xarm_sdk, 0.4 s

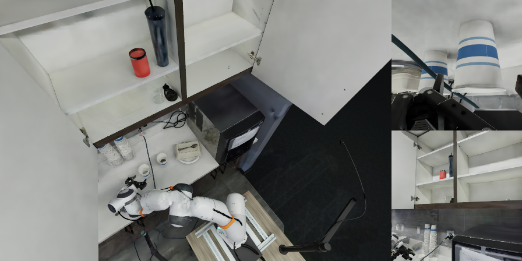R 619 382 109, 51 -64 -58, 78 62 1, 88. Camera -36 291 1530, 47 -30 -83, -53 -85 0
arm.set_servo_cartesian([619.0, 382.3, 108.6, 179.4, 54.9, 128.0])
arm.set_gripper_position(850)

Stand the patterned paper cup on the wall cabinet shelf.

arm.set_servo_cartesian([624.5, 391.2, 97.6, 179.8, 55.8, 128.8])
